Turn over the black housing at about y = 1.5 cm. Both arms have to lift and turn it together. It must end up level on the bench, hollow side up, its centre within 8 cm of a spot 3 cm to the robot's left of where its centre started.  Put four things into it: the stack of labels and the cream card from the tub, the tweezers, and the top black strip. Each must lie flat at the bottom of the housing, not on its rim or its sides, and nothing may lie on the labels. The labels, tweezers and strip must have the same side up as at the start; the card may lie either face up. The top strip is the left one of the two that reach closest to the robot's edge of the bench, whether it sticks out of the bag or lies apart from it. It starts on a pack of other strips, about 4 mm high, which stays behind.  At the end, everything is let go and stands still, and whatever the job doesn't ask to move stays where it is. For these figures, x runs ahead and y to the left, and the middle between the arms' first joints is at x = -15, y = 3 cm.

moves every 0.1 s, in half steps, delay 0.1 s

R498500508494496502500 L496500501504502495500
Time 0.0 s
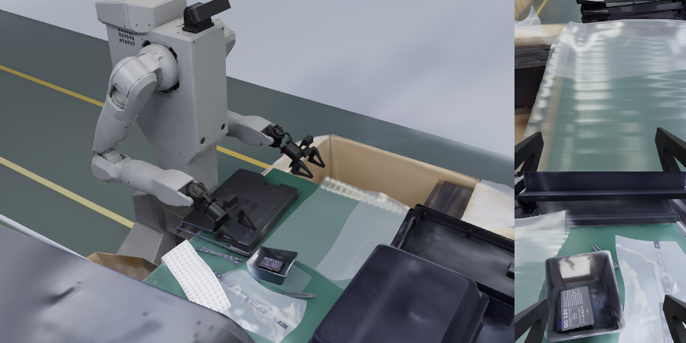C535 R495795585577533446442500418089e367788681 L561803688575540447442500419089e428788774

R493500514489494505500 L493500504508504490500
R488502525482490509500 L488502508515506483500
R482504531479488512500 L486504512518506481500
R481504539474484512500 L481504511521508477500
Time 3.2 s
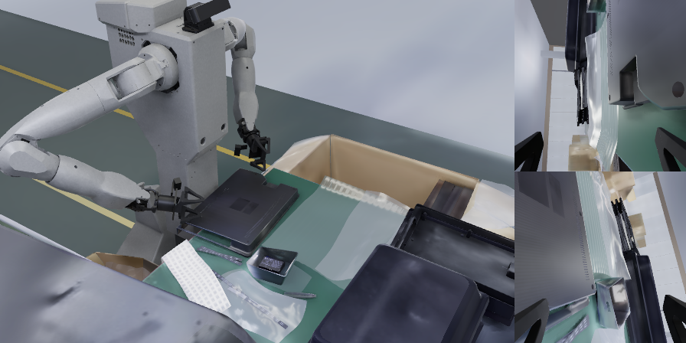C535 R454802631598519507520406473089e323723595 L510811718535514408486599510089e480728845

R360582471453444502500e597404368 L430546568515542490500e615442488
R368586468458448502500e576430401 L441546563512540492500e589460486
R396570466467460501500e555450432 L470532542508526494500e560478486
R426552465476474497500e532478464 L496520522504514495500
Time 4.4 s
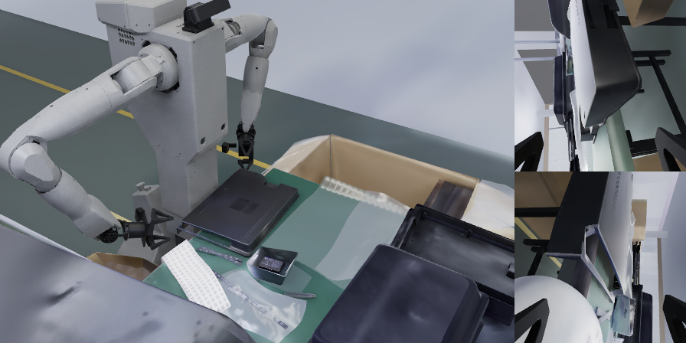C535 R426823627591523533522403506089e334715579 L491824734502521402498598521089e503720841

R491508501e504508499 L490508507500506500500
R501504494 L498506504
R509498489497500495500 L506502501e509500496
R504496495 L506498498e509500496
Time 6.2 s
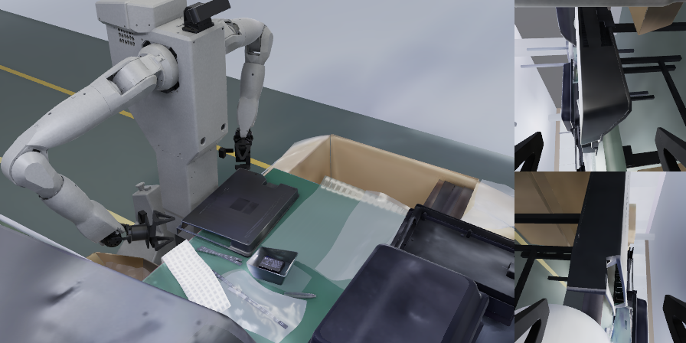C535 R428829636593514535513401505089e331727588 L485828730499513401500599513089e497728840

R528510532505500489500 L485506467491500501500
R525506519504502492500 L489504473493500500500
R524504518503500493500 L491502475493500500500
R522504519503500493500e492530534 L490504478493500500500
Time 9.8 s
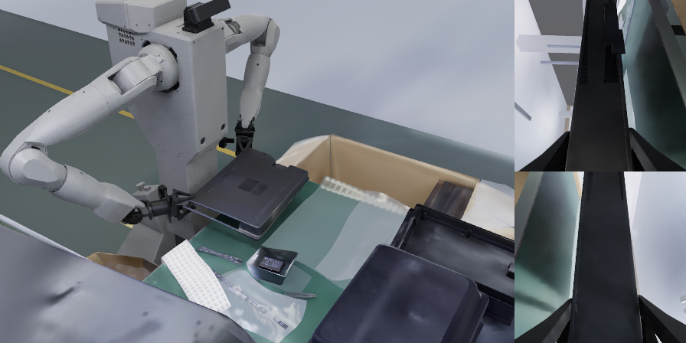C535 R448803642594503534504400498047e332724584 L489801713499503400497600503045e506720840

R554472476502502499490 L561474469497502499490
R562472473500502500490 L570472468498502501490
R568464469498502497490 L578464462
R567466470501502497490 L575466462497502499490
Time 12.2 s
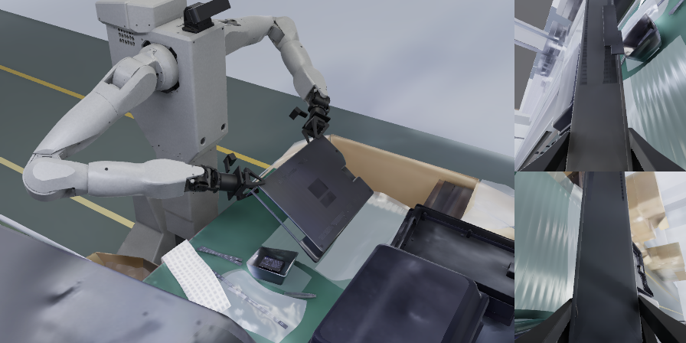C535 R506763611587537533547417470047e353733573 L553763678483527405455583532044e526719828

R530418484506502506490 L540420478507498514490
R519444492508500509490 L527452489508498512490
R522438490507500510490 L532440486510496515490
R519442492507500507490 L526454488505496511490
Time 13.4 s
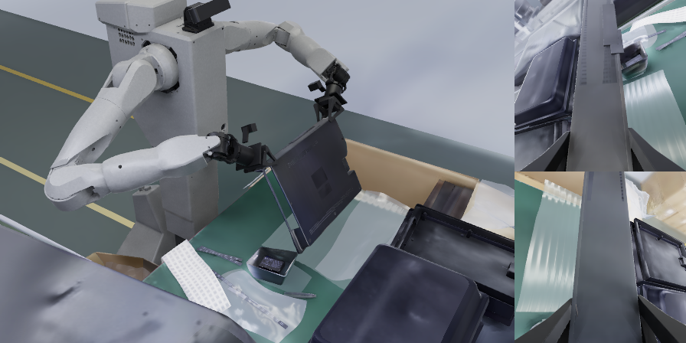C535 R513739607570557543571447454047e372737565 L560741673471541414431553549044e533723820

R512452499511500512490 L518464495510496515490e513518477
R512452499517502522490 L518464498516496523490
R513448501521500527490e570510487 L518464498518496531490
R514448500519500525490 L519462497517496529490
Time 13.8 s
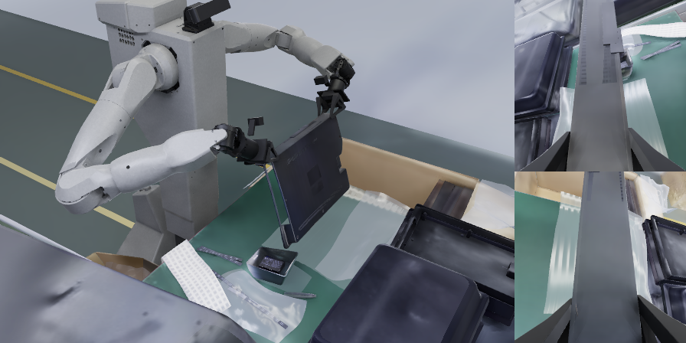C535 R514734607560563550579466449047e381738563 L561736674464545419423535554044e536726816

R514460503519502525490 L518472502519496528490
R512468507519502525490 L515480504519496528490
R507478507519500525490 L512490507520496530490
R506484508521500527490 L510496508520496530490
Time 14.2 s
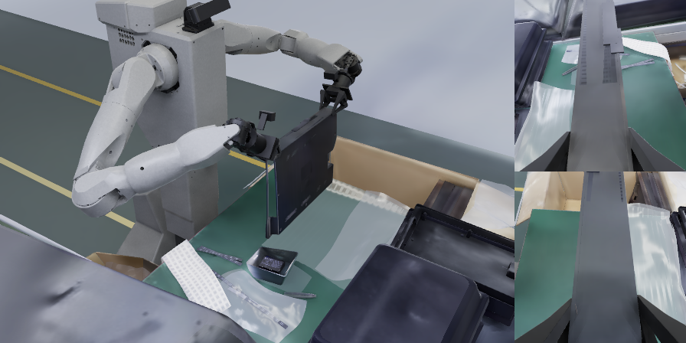C535 R515730608545567560584492446047e393739561 L561733675453547426418508557044e540728811

R503492512521502527490 L506504513522496529490
R499498517521502527490e524480489 L504512517522496529490
R496514522521500527490e513482491 L500526522523496530490
R491520523520500530490 L495536525521496532490
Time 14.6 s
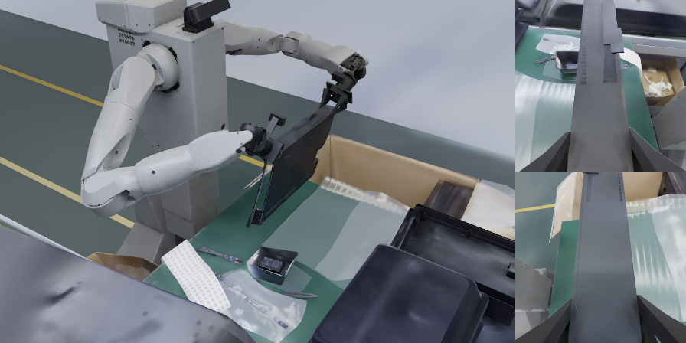C535 R515732611531564570582519446047e399738560 L561735679443547433419481556044e541729809

R489534527520502530490 L491550530521498532490
R489548531521500532490 L491558533524498532490
R488554529520500530490 L489564531523498530490
R490546521515500526490 L492562527519496525490
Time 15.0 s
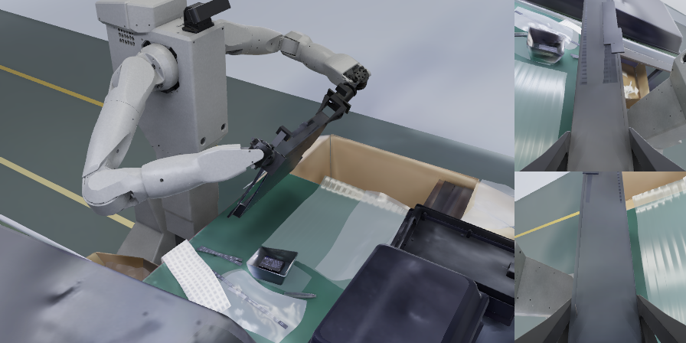C535 R513743617517558580574546451047e399736559 L558746685432542440427455551044e539730810

R494528516512500518490 L497548521515496519490
R496532515511500517490 L498550518515496519490
R494544521515500519490 L494558521516498521490
R494554521513500520490 L496564522516498521490
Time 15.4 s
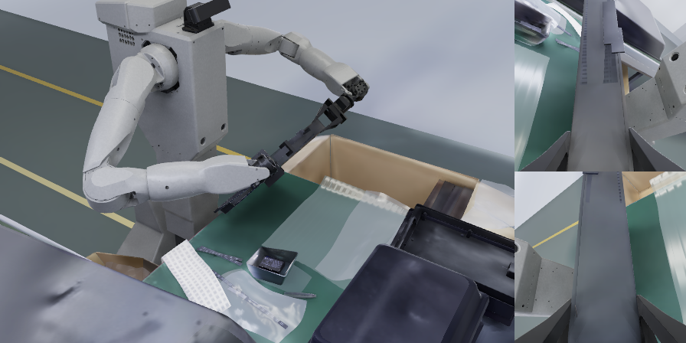C535 R511753621508552585566561456047e400733558 L555756689427537443434440545044e538732812

R492560517513500520490e508504502 L494570521516498521490
R492560517513500520490 L494570521516498521490e501506497
R496556515512500518490 L495570518516498521490e503504493
R499532510509502511490 L502542513511500512490
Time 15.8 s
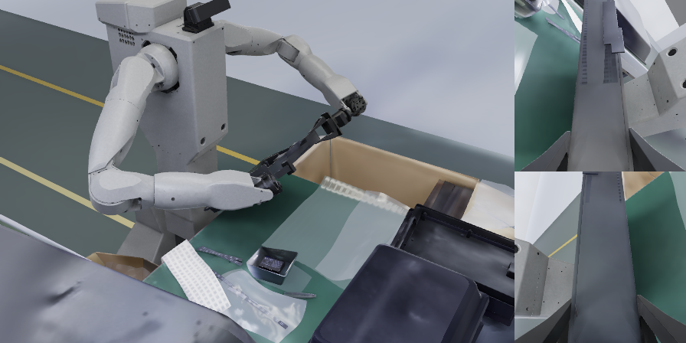C535 R509767625500544590555575463047e402735559 L552771694421530447445426539044e536734811

R499534513508500509490e512494497 L502540511511500509490
R496546515512500514490e517492496 L498552511513498513490
R493556512511500517490 L494568513514498517490
R496534505508500512490 L498548508509498513490e506504491
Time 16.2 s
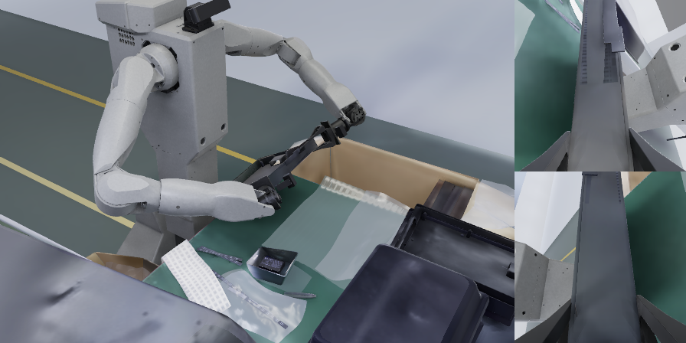C535 R508778628497538592548581468046e405737560 L551780697418527449452419533044e536736810

R494540509509500511490 L499548510509498511490e508500490
R495548511509500511490e521504503 L501554512512498511490
R497554514511500512490e528502503 L503558512512500511490
R498532508507500510490 L500546507509498511490
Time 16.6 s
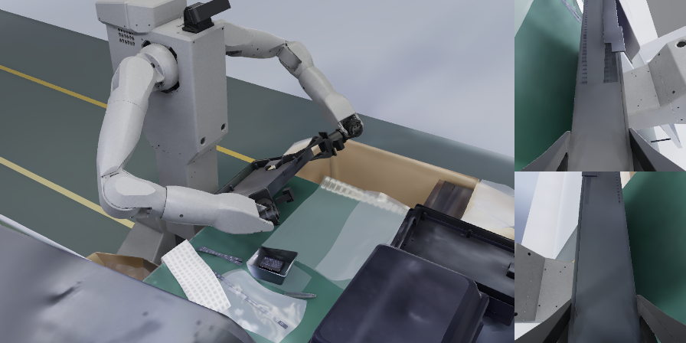C535 R506790630495532594541587472047e407740561 L549792699416523451460413528044e537739807

R499524506507498507490 L502536503507498507490
R499524503506500506490 L499534503507498507490e511500488
R497526507507500507490e519496499 L501536504507498507490e514496486
R498520508506500506490e519490497 L504526507508500504490
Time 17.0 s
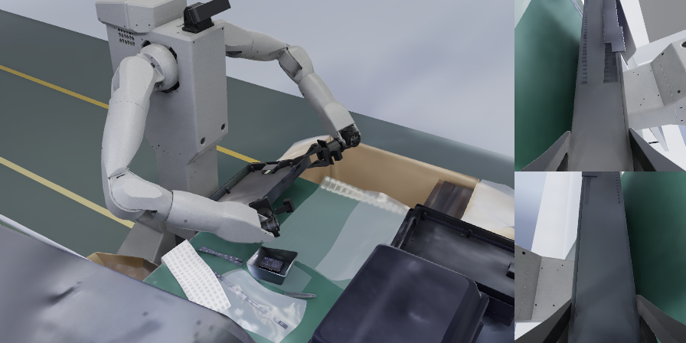C535 R505798630493529595535590475046e410741562 L547801700415519451465410525044e537742805

R506504501 L510514501
R508498497503500501490 L509512499504500502490
R503502501 L504512499
R499506503505500504490 L502516503505498504490e512490492
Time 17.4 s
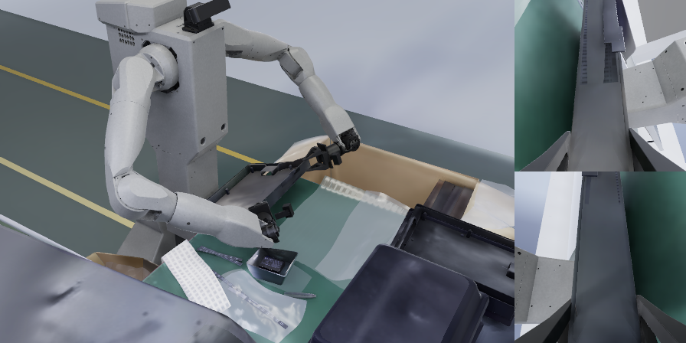C535 R505802631492527596534591477046e413741562 L548805700415518451467409524044e538743803

R498506504505500504490e512496499 L501516504505498504490e514488493
R500504507e512496499 L507510503
R507492503 L514500500
R507486500 L509500499
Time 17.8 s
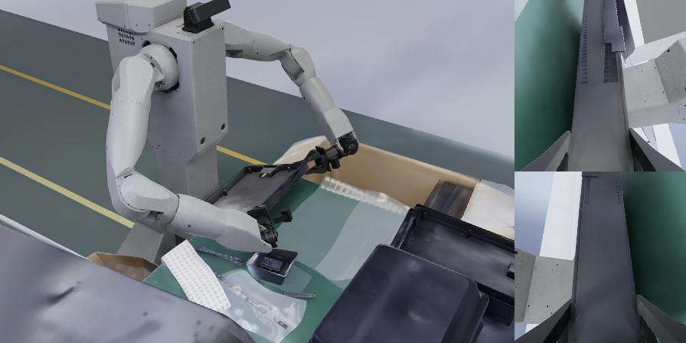C535 R504806631492526596532592478046e414741563 L546808701414517451469408522044e539742802

R503488501 L507498500
R503488501 L507498500
R503488501 L507500500
R503490501 L506500501
R500494500 L506500501
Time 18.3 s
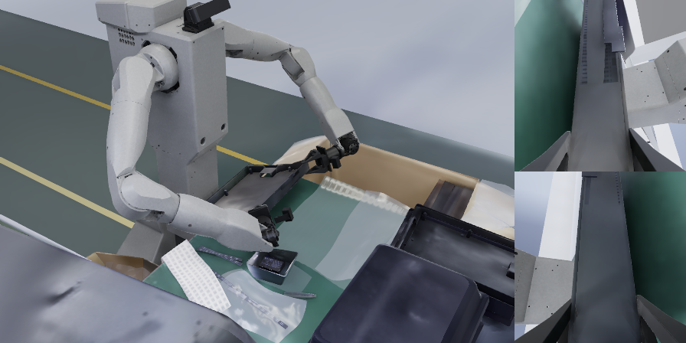C535 R505805631492526596532592478046e415741563 L547808701414517451469408522044e539742802

R501496502
R499496503
R498496501
hold
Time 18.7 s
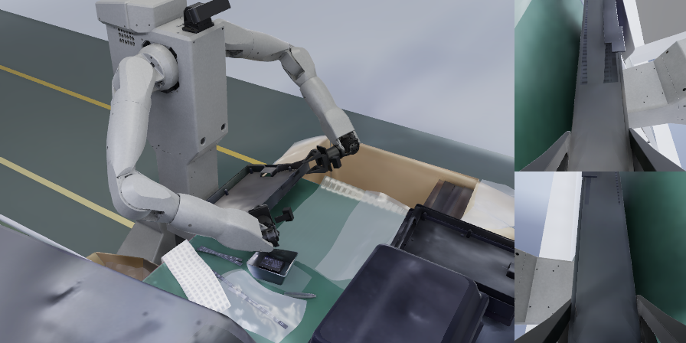C535 R505805631492526596532592478046e415741563 L547807701414517451469407522044e539742802

hold
R499498503
hold
R498500504497496499526 L499502503502500499529
R496502505496492498526 L495502503502500496529
R493512504484484491523 L492504506499502491525
R491532504473480484500 L485502503495502489506
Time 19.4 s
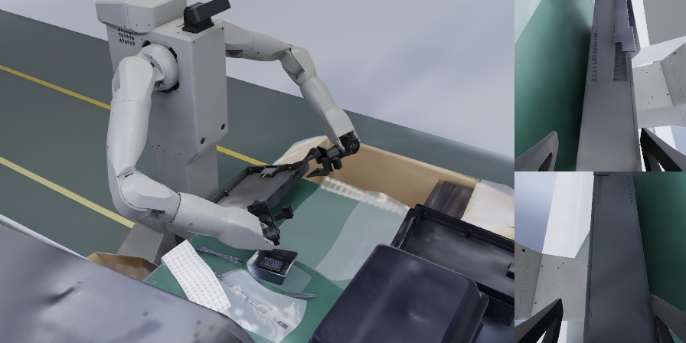C535 R504803632488526596534592480069e416740562 L548809701416522451466407517068e539742802

R492542503472476483500 L483512497494504487500
R494550502474476483500 L482520495492504488500e504494499
R497558502473474482500e525516512 L485528496494504487500e505498497
R496558501475474481500e517522515 L487526494494504487500
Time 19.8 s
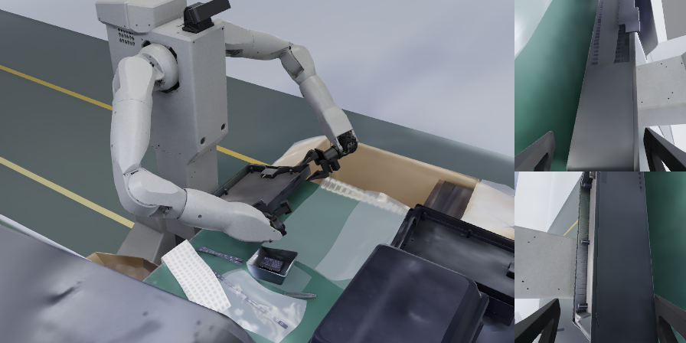C535 R502809632476543587549583472071e420738562 L547816703418531452457411516071e539741804

R494558502478476481500 L494516487491504487500
R488560501479476483500 L488518489492504488500
R493548500482478483500 L486514493493504490500
R500534500483480482500e503520512 L483510492494506492500
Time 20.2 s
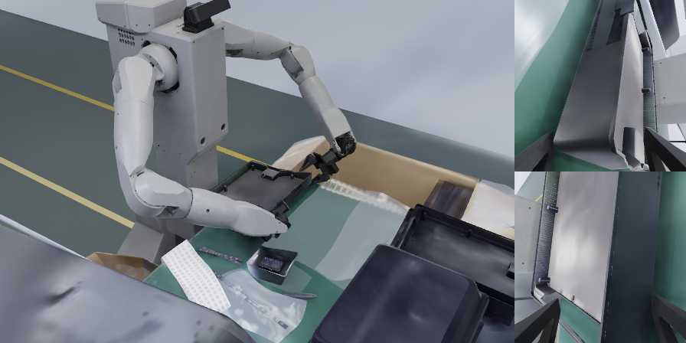C535 R500819632468558575563572472071e424741564 L548822703422540452448416515071e539741804

R512520492489490488500e499524513 L496500498492506496500
R513522487494498494500 L511496502493504497500
R511526476494502502500 L524492508493504500500
R522516468493502500500 L536492517
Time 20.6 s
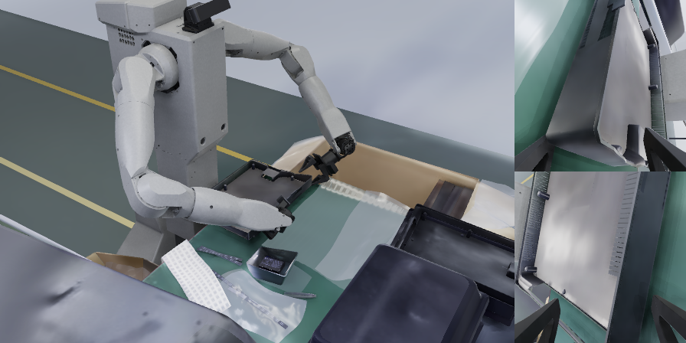C535 R502819631465561571569568475071e425742565 L549822704422540453447417518071e539741804

R522492476493502497500e503500501 L535472513
R519470485492502496500e494492494 L528450513
R506446491493502497500 L527420518
R496436491494502499500 L531400520494502502500
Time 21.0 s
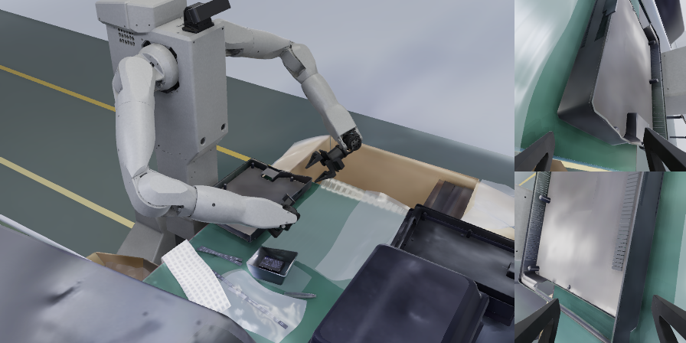C535 R506812629465562571570567475071e427741565 L555818708422542453446418517070e540738804

R502422484493502497500 L533394521494502499500
R509418482492502496500 L532394522494502499500
R509456484492502496500 L513432513493504500500
R507498488493504497500 L498472501494504502500
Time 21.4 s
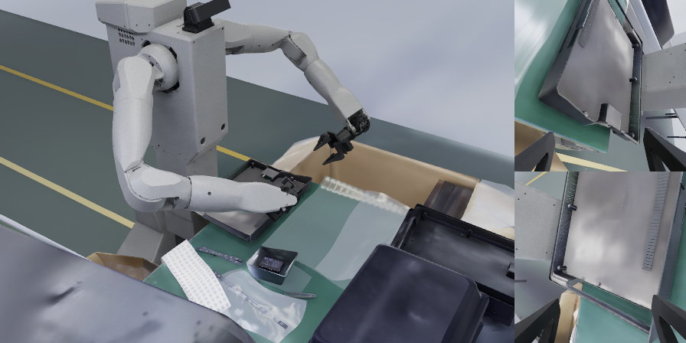C535 R506794629465562570570567476071e424734561 L563801713423542452445418516070e541729810

R502524492494504499500 L488490493494504502500
R498528494494502499500 L480496492495506503500
R502524492493502497500 L484492491494504502500
R503522491492504498500 L487490492492504503500
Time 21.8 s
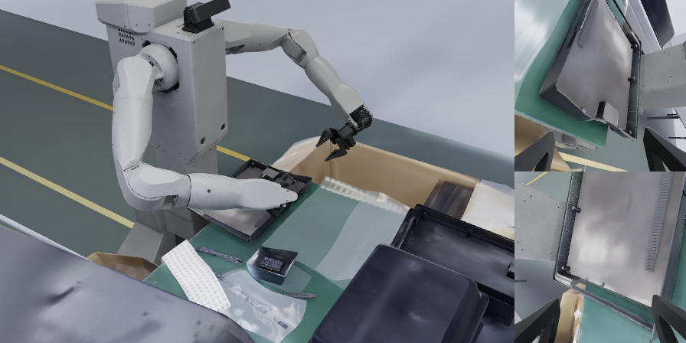C535 R506793629465562570570567476071e424733560 L564799714423543452445418516070e541727811

R500516493 L489494495495504503500
R499510496 L495498496
R501506497
hold
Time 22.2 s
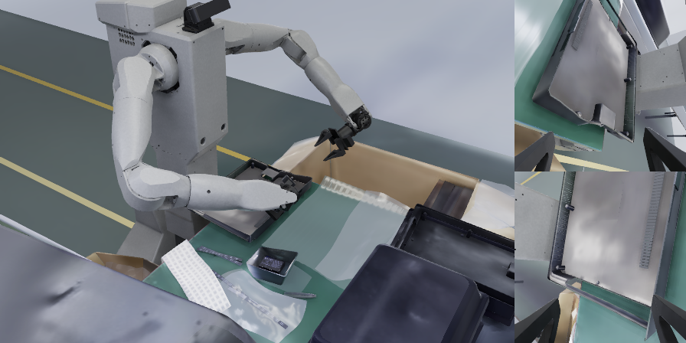C535 R506795628466564569570566473071e424733560 L563798713422541453446418519070e541727811

hold
hold
R503500491499506496466
R509502482498512494466
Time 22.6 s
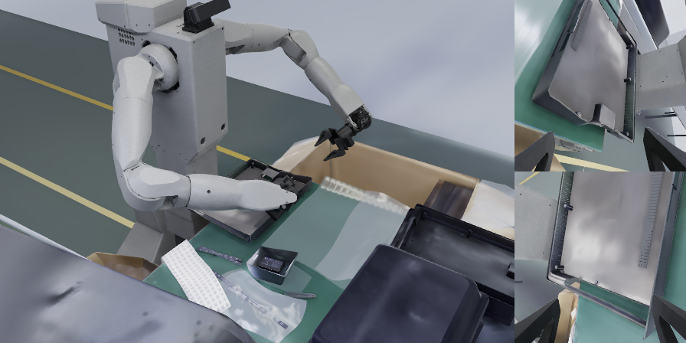C535 R506795628467564569570566472064e423733560 L563798713422541453446418519070e541727811

R511502469497520492480
R512502463496524491500e458488487
R512502456495530489500e451488487
R514502450492532488500
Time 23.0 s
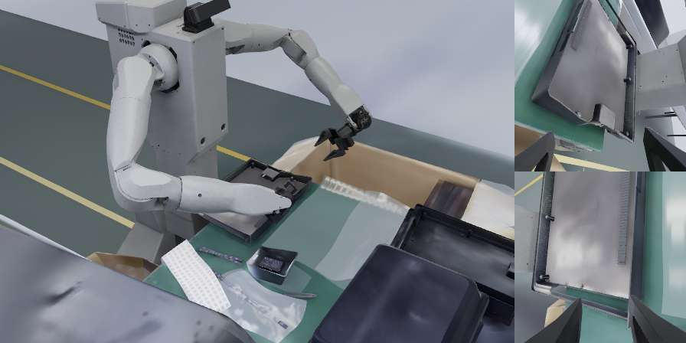C535 R510796621483568571569560460036e417733559 L563798713422541453446418519070e541727811

R519496446492534488500
R514504450492534491500
R510510455492534496500
R510510455491536497500
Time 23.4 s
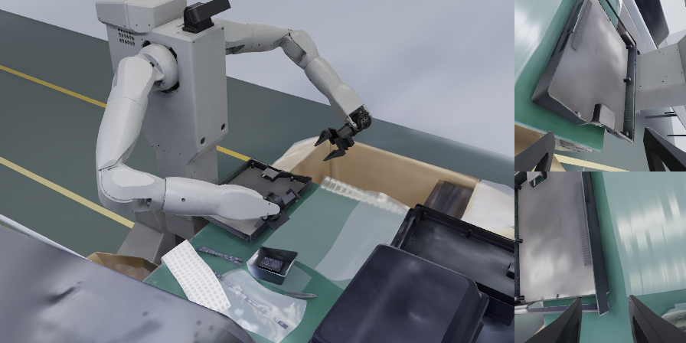C535 R515796610507574567561550439036e407732558 L563798713422540453446418519070e541727811

R513506455491534497500e466492496
R513504455490534499500e472488494
R516500448487534502500
R523492448487532499500
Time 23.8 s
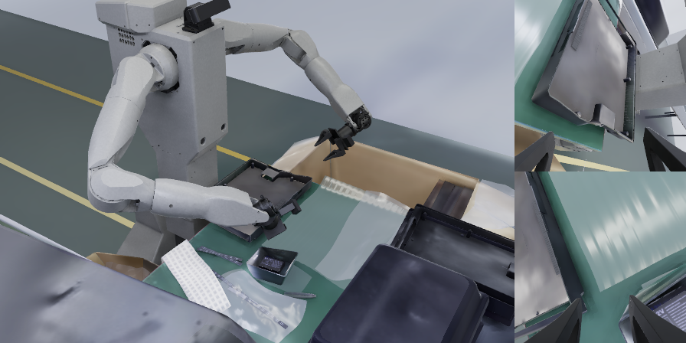C535 R519799600524579556543544421036e400732558 L563798713422540453446418519070e541727811

R519500453487532502500
R512512456487532506500e494494499
R511514459487530509500e506478491
R522498450484530508500
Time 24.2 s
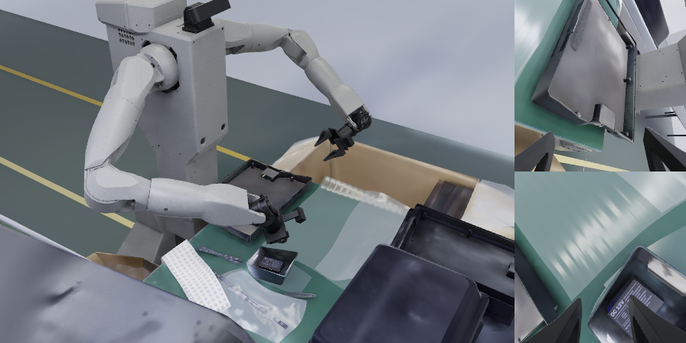C535 R522801589533585540521535409036e399732558 L563798713422540453446418519070e541727810

R537478440483532507500
R535482441484530508500
R532490443483528511500
R537488447483528511500
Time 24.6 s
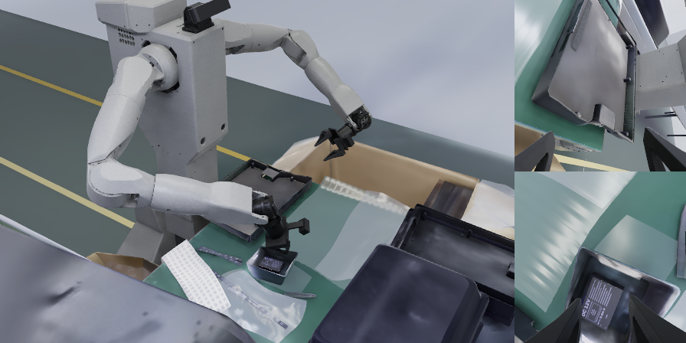C535 R526801576533592521496524403036e403726556 L563798713422540453446418519070e541727810

R538486446483526514500
R538488446484524516500e563468494
R538494446482524517500
R540496452482522517500
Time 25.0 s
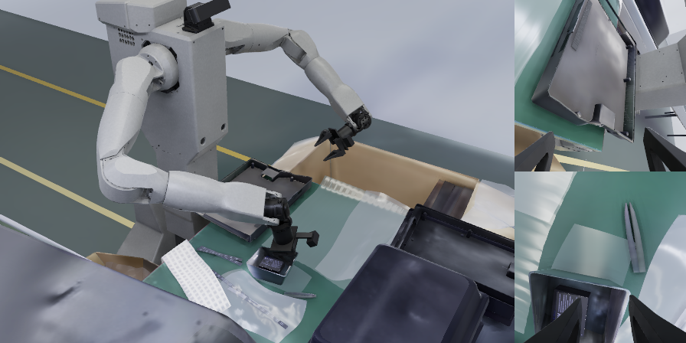C535 R529803564522597503474509404036e412722555 L563798713422540453446418519070e541727810

R530500477492512510500
R523514494498504504500
R514524496
R509528489e519500504
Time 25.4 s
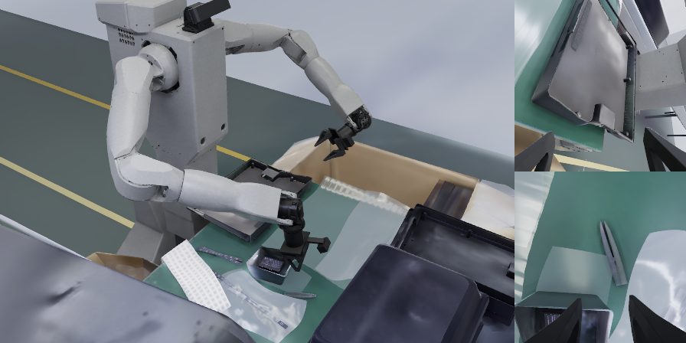C535 R535803559516599496466502406036e422721556 L563798713422540453446418519070e541727810

R507526496e517500503
R509516496
R518504498
R514508500500502500500
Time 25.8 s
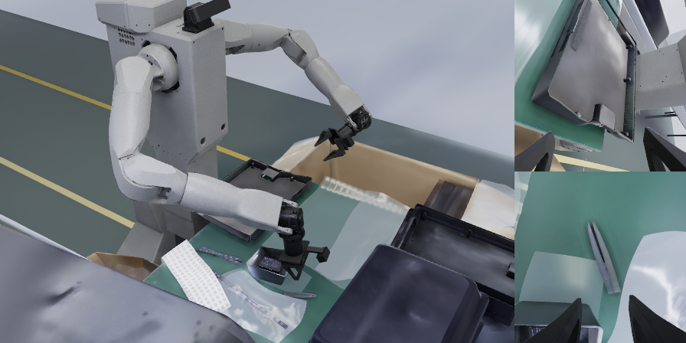C535 R535809557515599495465501406036e423722556 L563798713422540453446418519070e541727810

R509512499
R507514500
R506514501
R504508502
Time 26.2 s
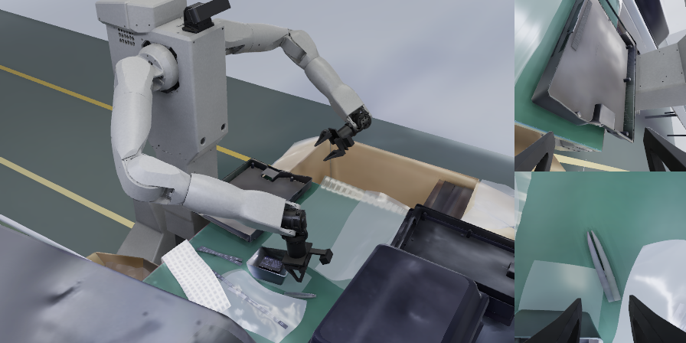C535 R536811556515599495464500407036e425723557 L563798713422540453446418519070e541727810

R504502502
R505498504
R505498504
R505498504
R505498504
R502498503
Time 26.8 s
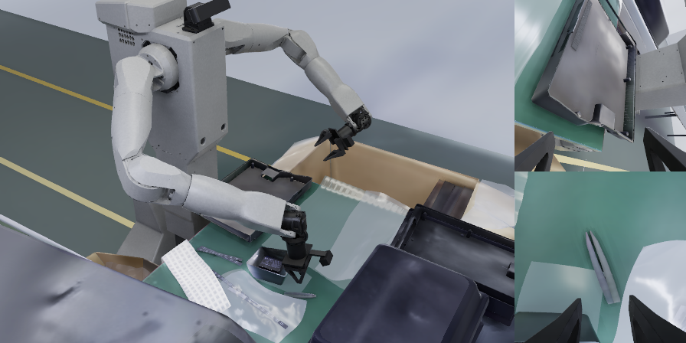C535 R536811556515599495464500407036e426723557 L563798713422540453446418519070e541727810

R501500502
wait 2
R503512501
R504526502
R507544503498504501500
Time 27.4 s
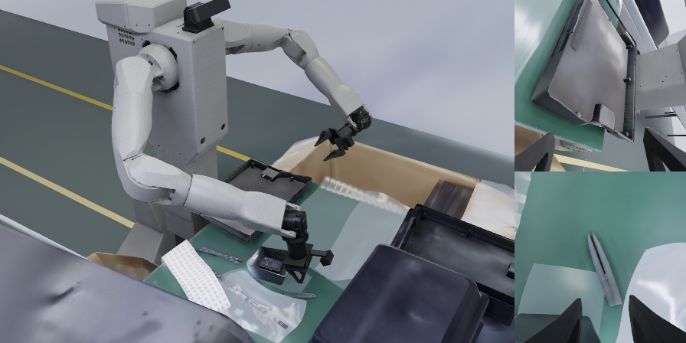C535 R537812556516599495464501407036e426724557 L563798713422540453446418519070e541727810

R504558507
R504560507
R505556504
R503550498
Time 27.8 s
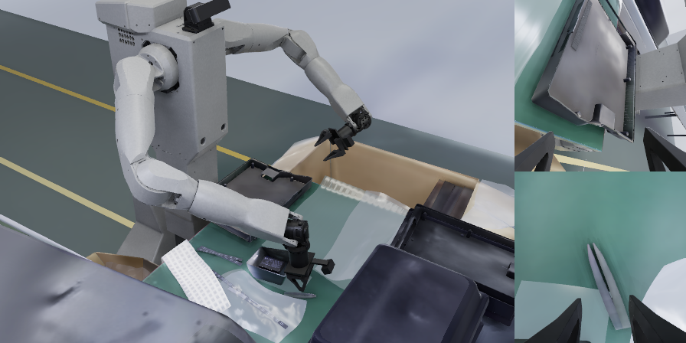C535 R539822556515599494463500407036e430728560 L563798713422540453446418519070e541727810

R505548497
R502540499e510528515
R501530502e506526513
R498520504501502502495
